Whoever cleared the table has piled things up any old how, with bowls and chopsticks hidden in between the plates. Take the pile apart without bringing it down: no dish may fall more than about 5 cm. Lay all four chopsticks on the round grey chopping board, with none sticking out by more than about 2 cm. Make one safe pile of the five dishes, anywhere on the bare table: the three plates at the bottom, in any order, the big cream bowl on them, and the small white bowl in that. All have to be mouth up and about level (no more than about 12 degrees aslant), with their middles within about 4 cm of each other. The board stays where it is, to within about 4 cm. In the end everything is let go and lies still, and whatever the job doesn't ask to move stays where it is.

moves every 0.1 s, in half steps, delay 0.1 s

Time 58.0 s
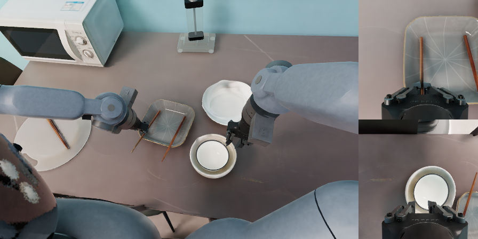C557 R520676335476597507406475524025e560540270 L445706372512595530593500463006e358590334

L502468502
L500468500
L500470498e486498492
L502470500e486500492
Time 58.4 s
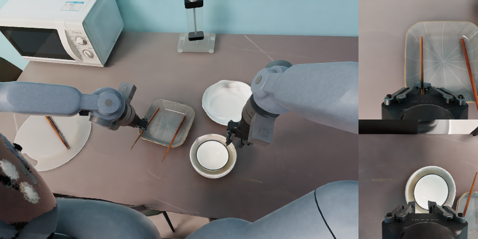C557 R520676335476597507406475524025e560540270 L445699372512595530593500463006e357587333

L502472498
L500482498
L500490500
hold
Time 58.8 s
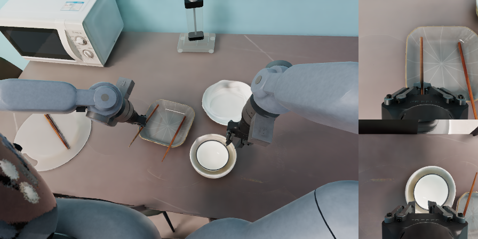C557 R520676335476597507406475524025e560540270 L445696372512595530593500463006e355587331

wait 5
L485502509502494500495e491502496
L445504533504480499495e466506482
L387510558508464499495e434512463
L328520569512448498495e410516442
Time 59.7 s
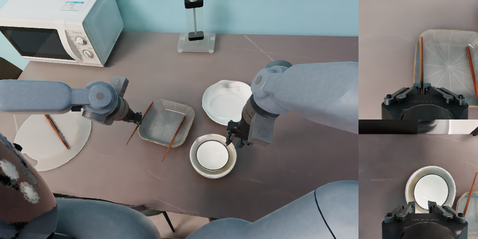C557 R520676335476597507406475524025e560540270 L434696379509593535597500476006e347588326

L280526563512436500495e396520422
L251528540513432502495e393524406
L236530515513428504495e399526393
L236534480511428504495e409526385
